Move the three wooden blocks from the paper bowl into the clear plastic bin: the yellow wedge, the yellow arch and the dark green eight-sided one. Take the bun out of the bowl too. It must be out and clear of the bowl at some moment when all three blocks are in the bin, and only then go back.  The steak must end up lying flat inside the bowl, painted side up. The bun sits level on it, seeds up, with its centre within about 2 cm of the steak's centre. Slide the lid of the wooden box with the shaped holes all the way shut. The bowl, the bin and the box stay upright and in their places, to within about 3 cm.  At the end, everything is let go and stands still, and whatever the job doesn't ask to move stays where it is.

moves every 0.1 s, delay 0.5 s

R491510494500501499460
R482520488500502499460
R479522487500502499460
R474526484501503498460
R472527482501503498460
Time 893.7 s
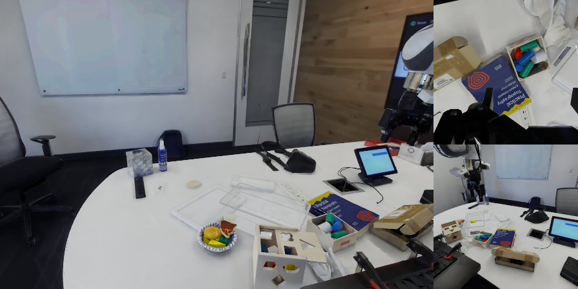C520 R645566431489599501401489496087e645457318

R469529480501504498460
R468530478501504498460
R467529478502504498462
R467529478502505498472
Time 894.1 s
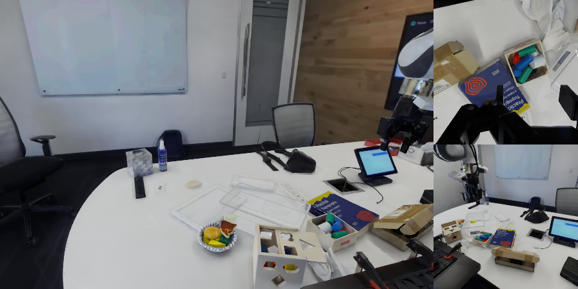C520 R640572427490599500401490496056e644457318

R467529478502505499481
R467530479501505499491
R468531479501505499500
R468532480500505499500
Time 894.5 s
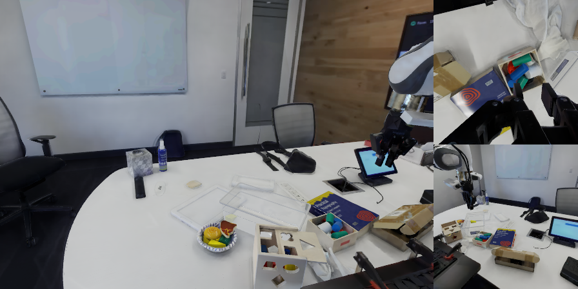C520 R631582421492600499400492498018e643457318

R468534480500505499500
R468534481500505499500
R468536481500505499500
R468537481500505499500
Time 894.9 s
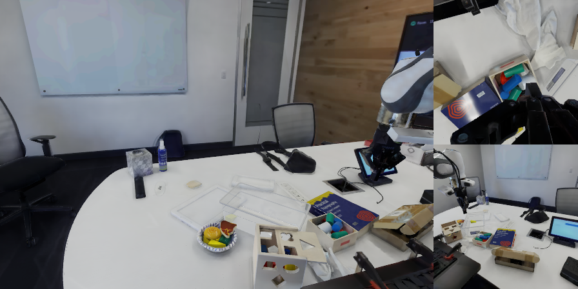C520 R623589415494600500400494500000e642456319

R469537481500505498500
R470539482499504498500
R471540482499504499500
R471542483499504499500
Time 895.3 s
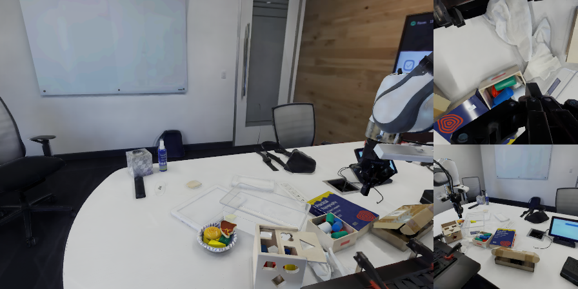C520 R613600408496600501400496504000e639456326

R474543485499504499500
R478542487499504499500
R482538491499503499500
R484533495499503500500
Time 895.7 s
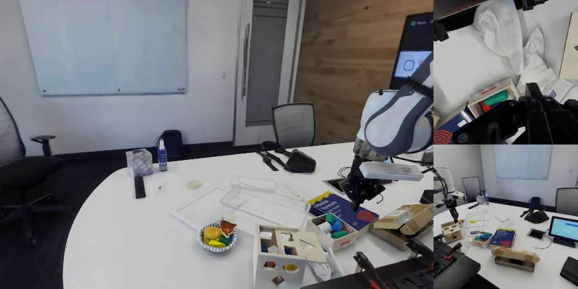C520 R605610403498600501400498506000e633456336

R489524500
R492521502
R495518503
R496516504
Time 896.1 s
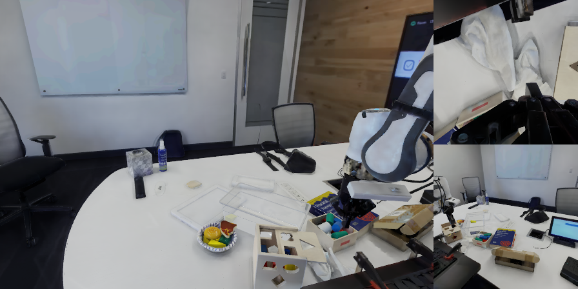C520 R598621397500600501400500508000e627458350

R496514503
R497513503
R497510504
R498507504
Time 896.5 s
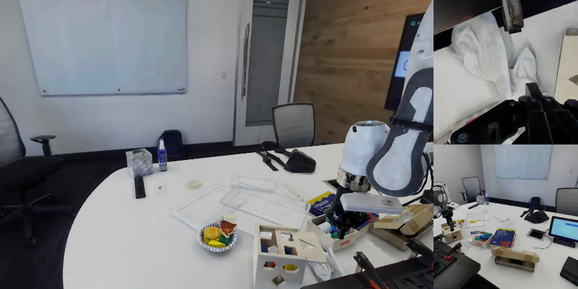C520 R596628396500600499400500509000e622462360

R498504504
R498502504
R499501504
R499501504
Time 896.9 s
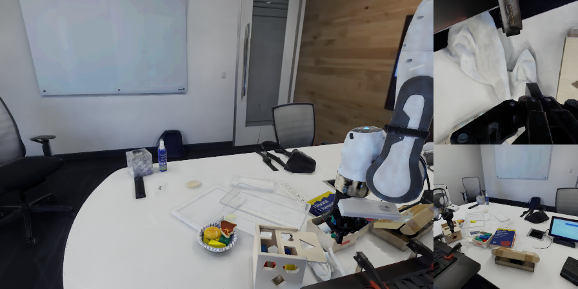C520 R595631396500600499400500510000e619464364

R499501503
R498504503
R498506503
R499505502
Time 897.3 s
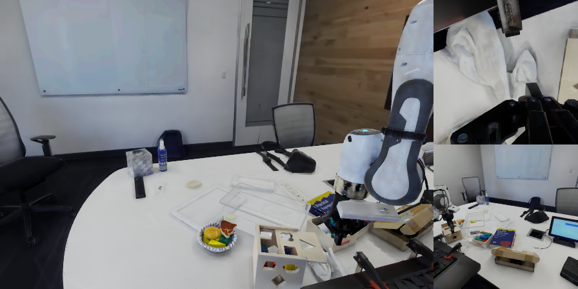C520 R595632396500600499400500510000e617465366

R499504501
R500502500
hold
hold
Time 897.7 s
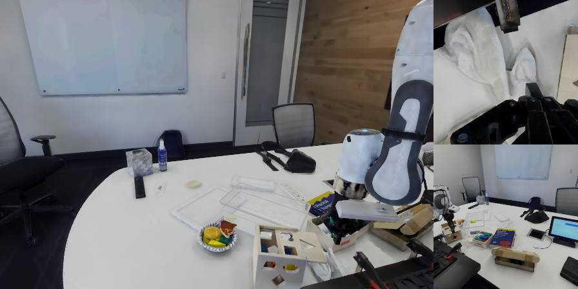C520 R595633397500600500401500510000e617466366

hold
hold
R500508500
R500516499
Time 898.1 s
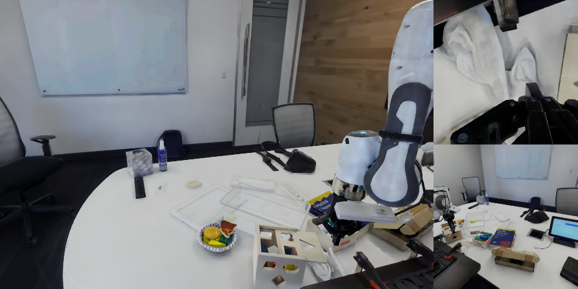C520 R595634397500600500401500510000e616467367

R495520499
R489522500499501499500
R482517502
R477511504
R473506504
R471503503
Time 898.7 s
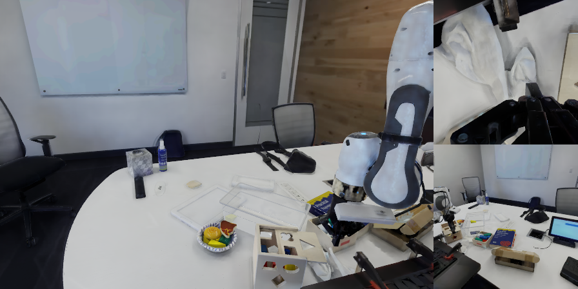C520 R594636397499600500401499510000e613468369

R472502501
R473502500
R480502499
R482501499
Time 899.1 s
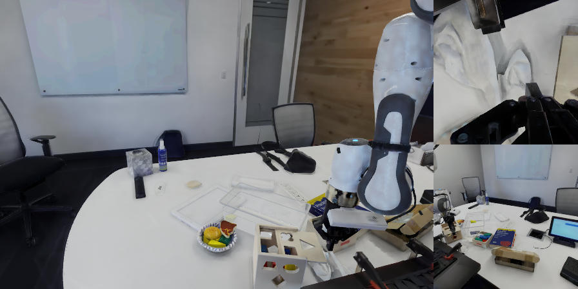C520 R589640398499600500400499510000e608472372

R484501499
R485501499498501498500
R487501498
R488501498498502498500
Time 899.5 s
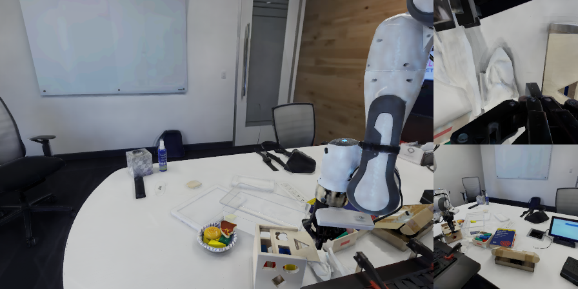C520 R581640399498600501401498510000e606473372

R488501498498502498500
R488501498498502498500
R488501498498501498500
R490501497498501498500
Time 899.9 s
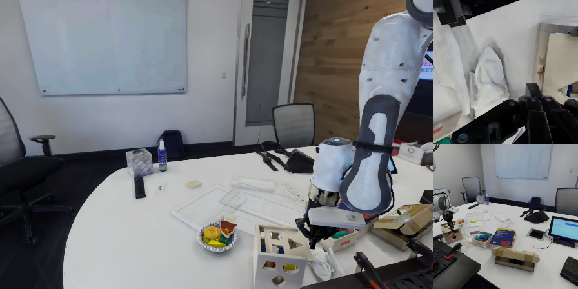C520 R577640400498600501400498510000e605473371

R493501497498501498500
R495501496498502498500
R497501496498502498500
R497501496498502498500
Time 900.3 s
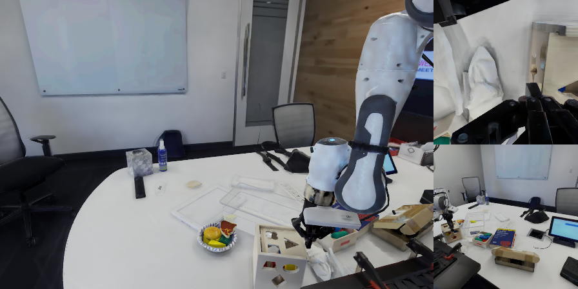C520 R575640400498600502401498510000e604474371

R497501496498501498500
R497501496498501498500
R497501496
R498500497
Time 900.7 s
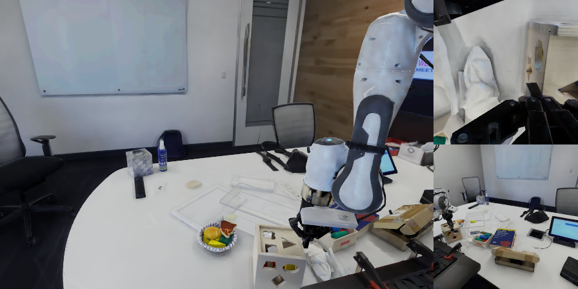C520 R573640400498600502401498510000e603474371

hold
hold
hold
hold
